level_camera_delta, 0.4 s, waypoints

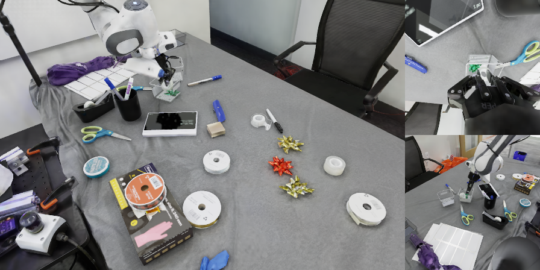R -188 533 922, 6 95 32, -89 -10 44, 25. Camera 611, -4 67 74, 100 6 0

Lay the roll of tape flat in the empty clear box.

R512528519501500498499
